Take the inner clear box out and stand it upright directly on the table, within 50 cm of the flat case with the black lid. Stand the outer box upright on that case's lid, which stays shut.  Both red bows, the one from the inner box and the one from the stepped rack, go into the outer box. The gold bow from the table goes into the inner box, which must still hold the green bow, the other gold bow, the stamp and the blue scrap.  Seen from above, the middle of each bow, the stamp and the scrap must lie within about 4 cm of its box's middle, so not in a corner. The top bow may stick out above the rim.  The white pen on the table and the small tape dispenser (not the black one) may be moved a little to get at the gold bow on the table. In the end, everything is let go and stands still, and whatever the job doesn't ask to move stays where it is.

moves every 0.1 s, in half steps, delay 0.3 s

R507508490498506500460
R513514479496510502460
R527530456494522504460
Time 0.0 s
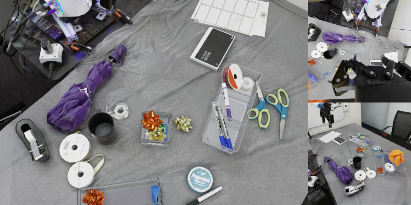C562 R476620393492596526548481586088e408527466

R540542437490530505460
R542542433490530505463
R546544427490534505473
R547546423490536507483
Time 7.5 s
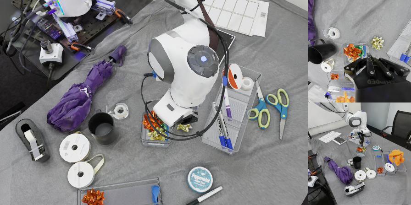C562 R513690329488599500599512495002e462568417

R498460500
R498438498
R496408498
R494384500
R492392500
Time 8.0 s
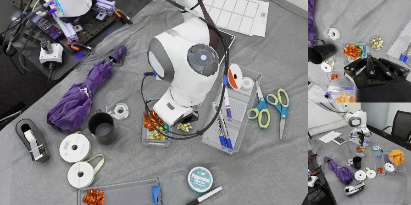C562 R513688330489599500599511496002e462567418

R488410501
R486444499500500506498
R484472497499500508498
R484488495499500508498
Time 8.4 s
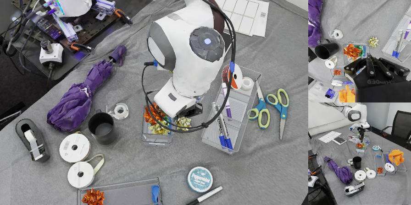C562 R515675330491600501599509495002e459562420

R486494495499500508498
R488492493499500508498
R489490491499500508498
R492490493498500506498
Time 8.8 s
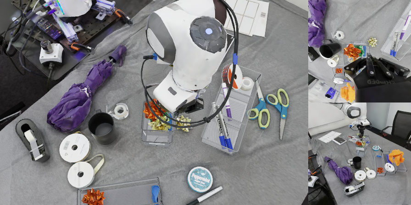C562 R514671331491600502599509495002e458559421

R498490492
R502494494
R504496496
R504500498
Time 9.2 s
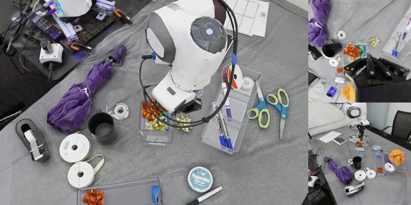C562 R512671330488599501599512495003e458559422

R502504498
R500506498
R500506498
R500506498
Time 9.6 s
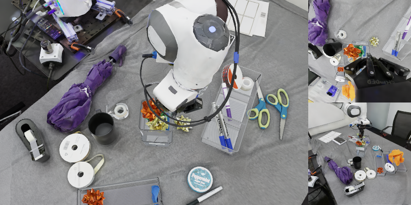C562 R513669330488599501599512496003e458559422

R500506498
R502504498
R502502496
R502500496
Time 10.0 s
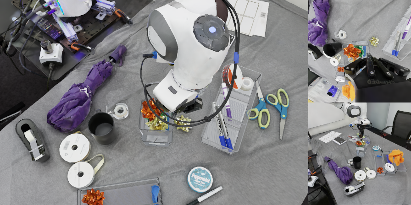C562 R513670330488599501599512495003e458559422

hold
hold
hold
hold
